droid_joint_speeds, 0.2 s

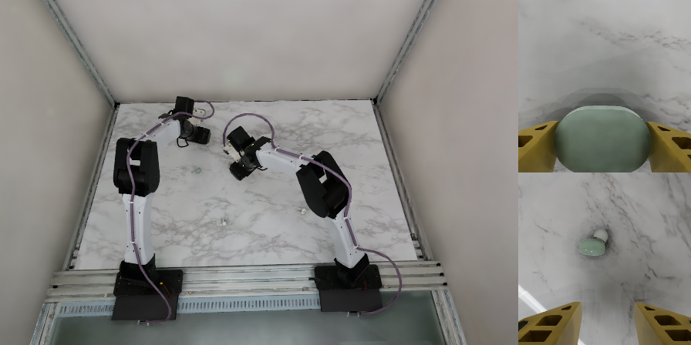R joints 42 125 93 -36 1 -6, 385 22 34, 30 24 -92, 71 -70 5, 41. L joints -9 134 103 -30 2 5, 550 199 19, 46 -12 -88, -27 -96 0, 60. Camera -147 -17 938, 50 -2 -87, -3 -100 1

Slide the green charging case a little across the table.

[-0.11, -0.31, -0.30, -0.24, 0.01, -0.49, 0.56, 0.19, -0.27, -0.48, 0.15, 0.24, 0.48, 0.42]
